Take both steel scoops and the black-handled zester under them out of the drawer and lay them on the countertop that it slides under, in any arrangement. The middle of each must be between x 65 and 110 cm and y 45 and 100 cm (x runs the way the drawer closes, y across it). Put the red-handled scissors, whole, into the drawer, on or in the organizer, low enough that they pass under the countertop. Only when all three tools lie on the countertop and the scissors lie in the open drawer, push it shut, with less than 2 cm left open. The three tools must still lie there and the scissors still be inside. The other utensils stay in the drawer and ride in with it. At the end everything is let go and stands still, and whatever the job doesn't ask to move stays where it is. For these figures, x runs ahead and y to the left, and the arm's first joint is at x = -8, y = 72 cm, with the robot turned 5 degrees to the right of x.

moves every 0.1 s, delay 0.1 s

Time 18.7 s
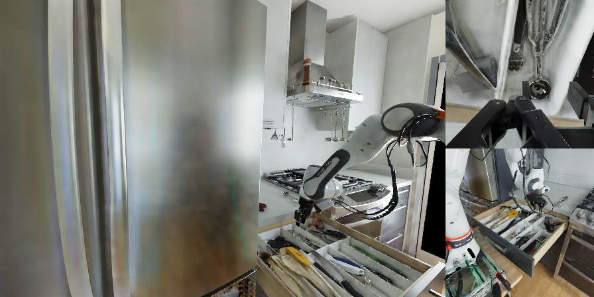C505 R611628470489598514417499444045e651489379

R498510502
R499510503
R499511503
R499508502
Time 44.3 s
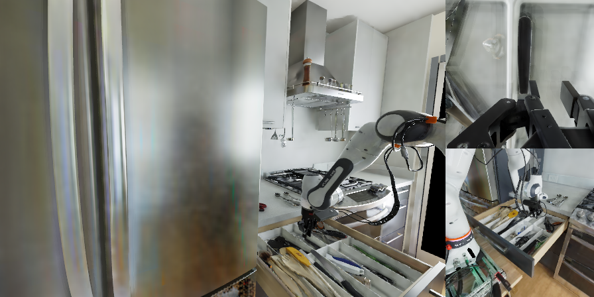C505 R617640462499600504409501458030e653494384

R501499499
R501499499
hold
hold
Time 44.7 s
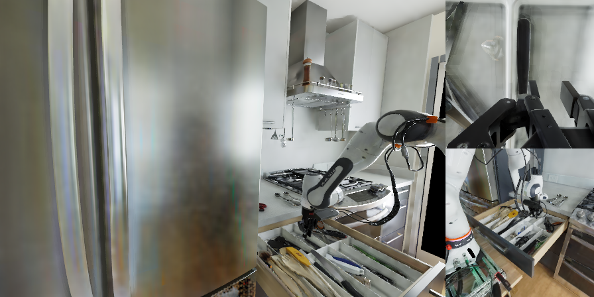C505 R617639462499600503409500458030e653494384

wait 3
R502500501500500498500
R503501502501500496500
R506502504503500490491
R508504507505500484491
R510506509506501481489
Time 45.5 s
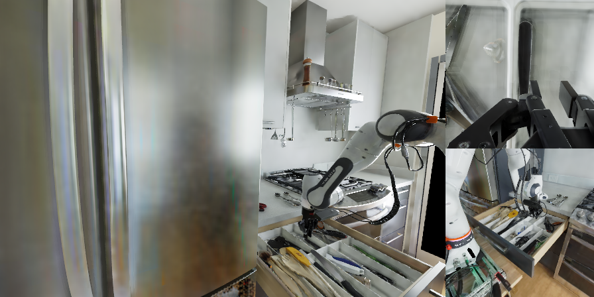C505 R619640461504600503410505458021e651494383

R508508512507501482495
R506507513506501486495
R506509514505501490500
R506512515504501493500
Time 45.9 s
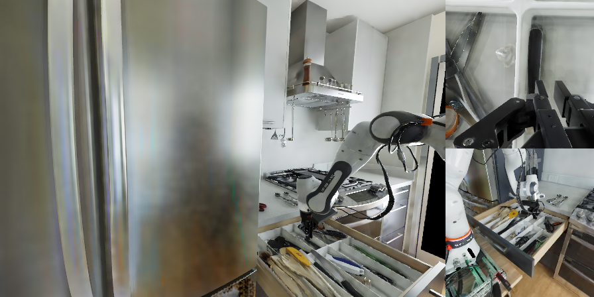C505 R620641461517598507411519458016e645494382

R506515515503501495500
R505517515503500496500
R503518514503500496500
R501515514503500497500
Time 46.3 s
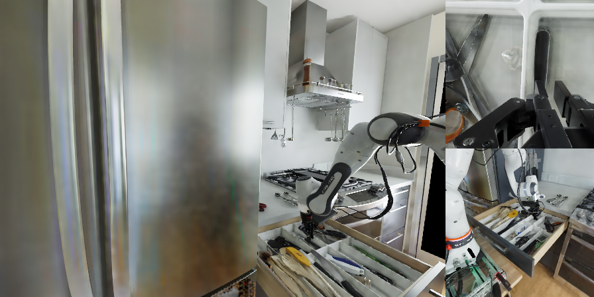C505 R622642461520598507411521459016e644495383

R499513514503500497500
R498510514503500498500
R498509513503500498500
R498509513503500498500
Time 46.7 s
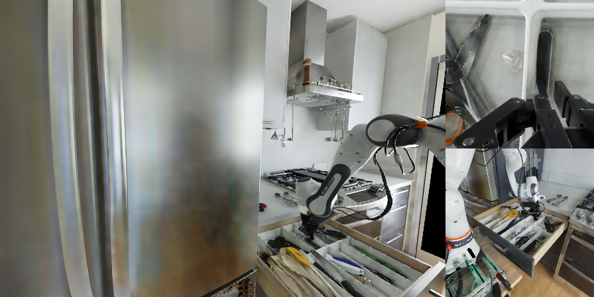C505 R622643462520598507411521459016e643496384

R499509512503500498500
R498509511503500498500
R498507508
R499504506
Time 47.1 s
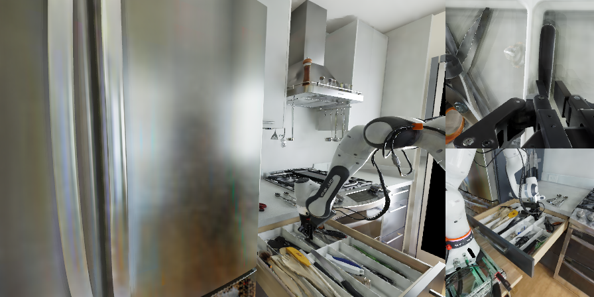C505 R622645464522597509412524459016e642498385

R500501503
R501499502
R501498500
R502498500
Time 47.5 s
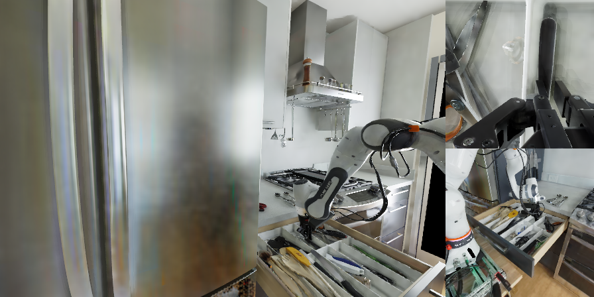C505 R621646465522597509412524460016e641499385

R502498499
R502498499
R502498498
R502498498
R502498498
R502498498
R502498498
R502498498
R502498498
R502498498
R502498498
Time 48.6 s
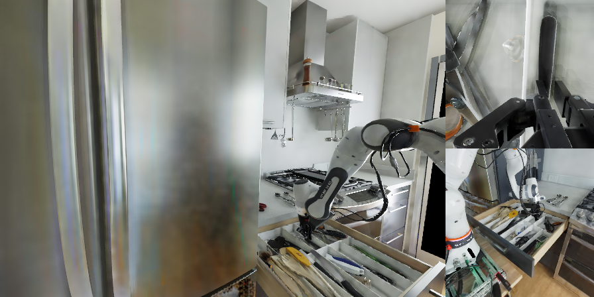C505 R621646465522597510412524460016e641499385

R502498498
R502499499
R502499499
hold
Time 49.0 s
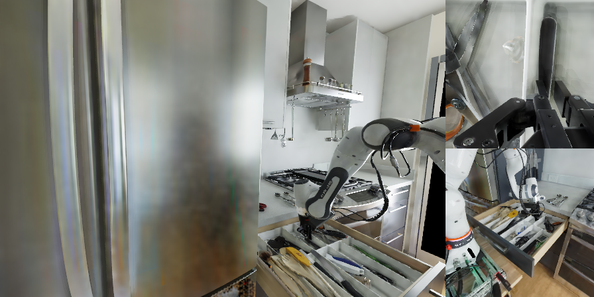C505 R622646465522597510412524460016e641498385

hold
R501505500
R501509500
R502513498
R503517496
R503520494
R502523493
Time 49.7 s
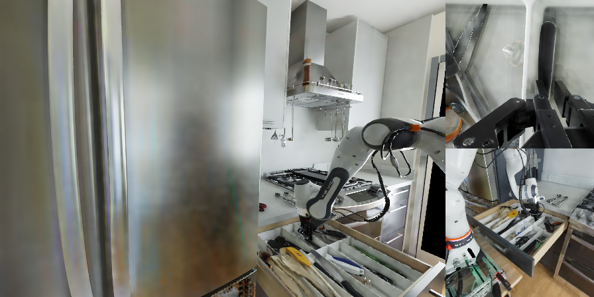C505 R622647463522597510412524459016e641498385

R498523493
R494521494
R492520494
R491520493
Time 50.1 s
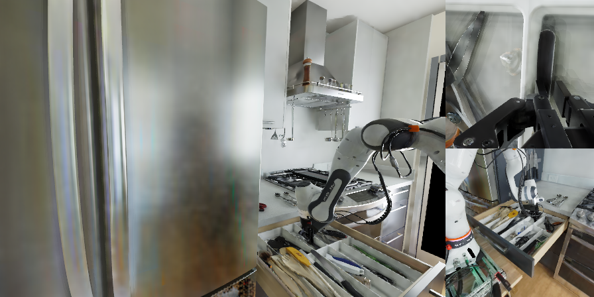C505 R623648462522597511412525459016e641499385

R490520493499500501500
R489520492
R488519491498500502500
R486519490498500503500
R485519490497500503500
R484519489497500504500
R483519488497500504500
R482519487497500505500
R481519487496500505500
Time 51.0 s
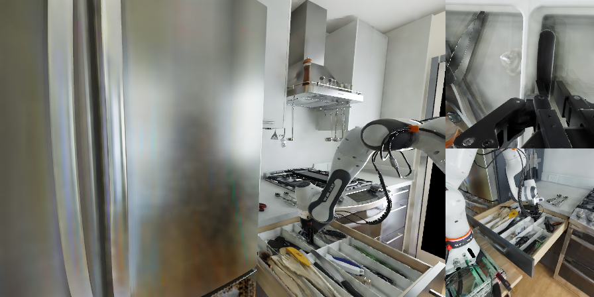C505 R623648462522597511412525459016e641499385

R479519486496500506500
R478519485496500506500
R477519485495500506500
R476519484495500506500
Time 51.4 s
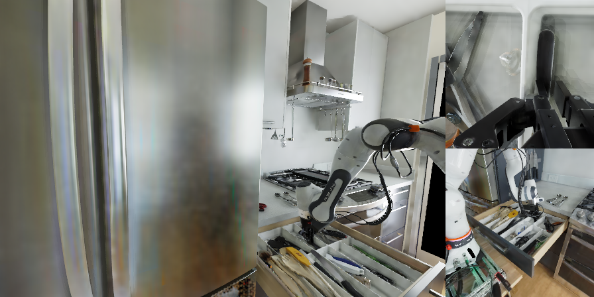C505 R622648462521597511412524460016e642498385

R476519483495500507500
R476519483495500506500
R476519483495500506500
R476519483495499506500
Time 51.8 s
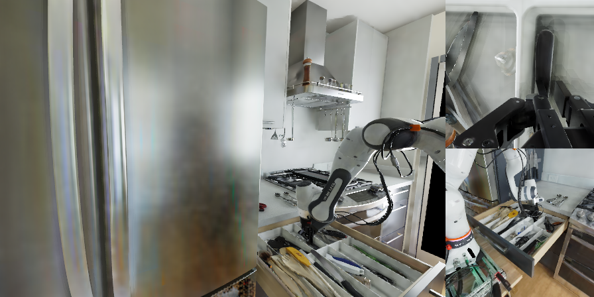C505 R621648461519598510411522460016e642498385

R476519483495499507500
R476519483495500507500
R476519483495500507500
R476519483495500506500
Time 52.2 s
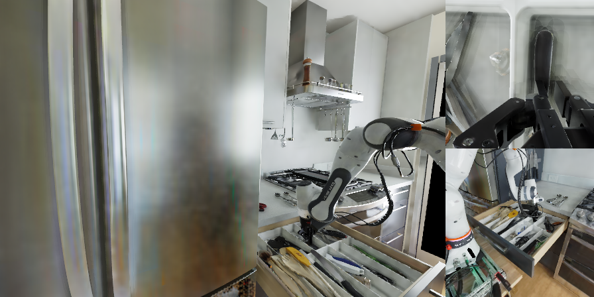C505 R620648461517598509411519459016e643498385

R476519483495500506500
R476519483495500506500
R476519482495499507500
R476519482495499507500
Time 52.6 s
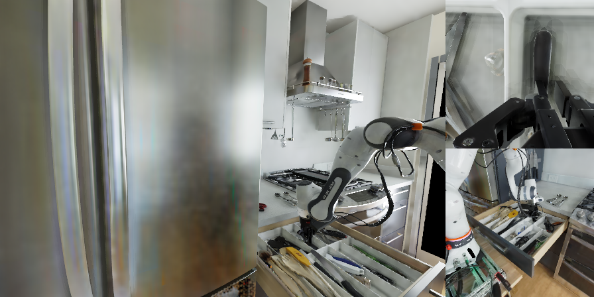C505 R619648460516598508410518459016e644498385

R476519482495500507500
R480504495495500506500
R484489507495500505500
R489484508496499507506
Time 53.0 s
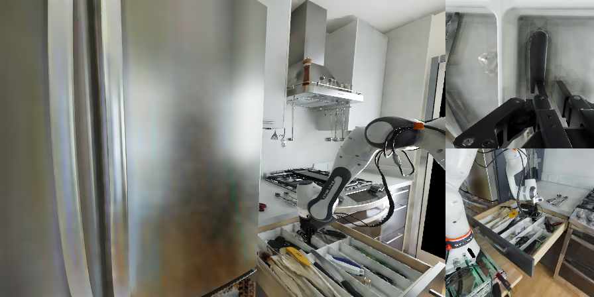C505 R617648460512599507410514459016e646497385

R494479509496499509506
R498477505496499511512
R499478500495499512507
R496485496496499509505
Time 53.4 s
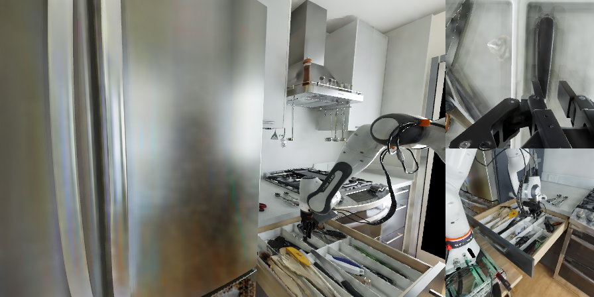C505 R619641464504600506409506459030e651495385

R492492493496499506500
R487497492497499504500
R483500492497499503500
R483500493497499503500
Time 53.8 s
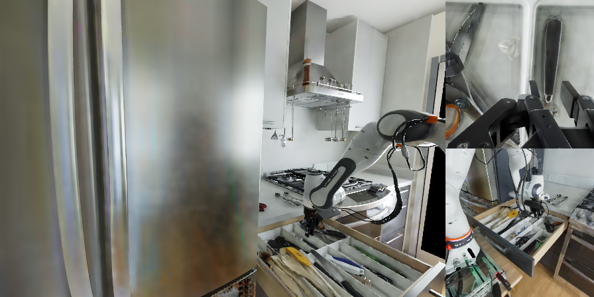C505 R621639463501600505409503458030e655494384

R485499495497500503500
R489499496
R494500498
hold
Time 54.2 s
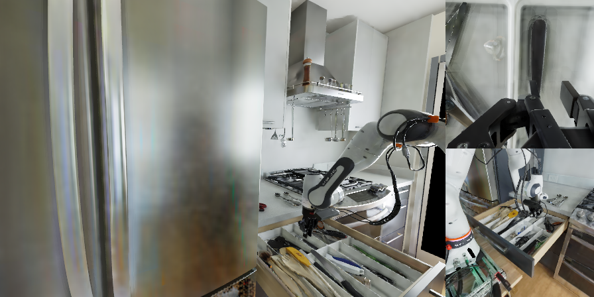C505 R617639462498600503409500458030e654494384

R500500502
R501500503
R500500503
R499500503
